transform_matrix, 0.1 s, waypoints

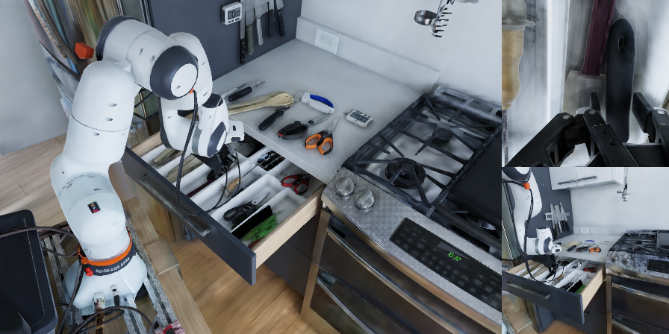R 440 261 -114, 14 19 -97, -36 92 13, 38. Camera 33 -660 873, 35 61 -71, 87 -50 0
matrix: -0.922 -0.362 0.139 0.440 -0.335 0.924 0.187 0.261 -0.196 0.126 -0.972 -0.114; gripper: 0.038

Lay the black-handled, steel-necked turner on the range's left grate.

matrix: -0.907 -0.390 0.161 0.444 -0.369 0.918 0.144 0.263 -0.204 0.071 -0.976 -0.120
